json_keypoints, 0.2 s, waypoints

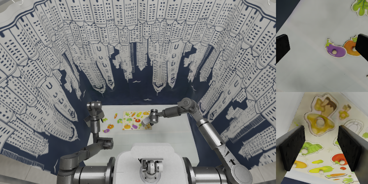R 525 -33 43, 17 12 -98, -58 81 -1, 44. L 478 442 105, 0 3 -100, 69 -72 -2, 94. Camera -114 46 1277, 65 1 -76, 1 -100 -1
{"right": {"points": [504.0, -47.2, 160.4, 543.3, -59.2, 43.3, 506.3, -7.3, 42.9]}, "left": {"points": [477.6, 437.8, 224.8, 517.4, 400.4, 103.7, 438.5, 482.7, 106.0]}}

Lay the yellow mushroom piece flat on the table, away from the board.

{"right": {"points": [503.7, -47.4, 158.7, 542.6, -58.7, 41.5, 506.1, -7.4, 41.3]}, "left": {"points": [477.6, 437.8, 224.8, 517.4, 400.4, 103.7, 438.5, 482.6, 106.0]}}
